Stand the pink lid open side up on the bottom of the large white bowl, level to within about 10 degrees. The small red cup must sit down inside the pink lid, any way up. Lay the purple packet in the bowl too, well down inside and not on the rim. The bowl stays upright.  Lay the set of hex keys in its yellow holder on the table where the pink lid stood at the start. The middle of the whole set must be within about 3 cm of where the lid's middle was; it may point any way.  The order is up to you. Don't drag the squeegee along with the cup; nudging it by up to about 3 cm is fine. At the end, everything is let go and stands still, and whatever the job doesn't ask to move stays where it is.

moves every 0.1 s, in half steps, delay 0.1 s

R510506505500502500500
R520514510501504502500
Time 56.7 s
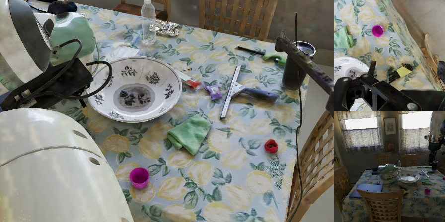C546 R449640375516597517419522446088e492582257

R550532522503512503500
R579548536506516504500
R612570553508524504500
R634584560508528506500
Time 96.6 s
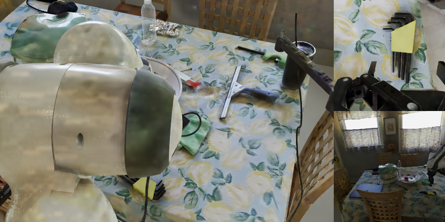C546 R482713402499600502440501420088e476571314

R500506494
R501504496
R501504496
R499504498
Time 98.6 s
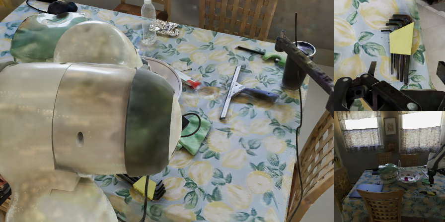C546 R482714402500600500440500420088e476571314

hold
hold
hold
hold
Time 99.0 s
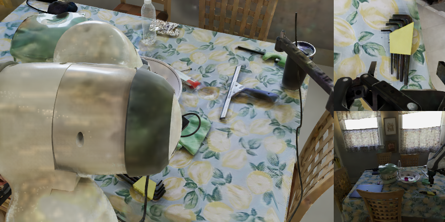C546 R482714402500600500440500420088e476571314

done
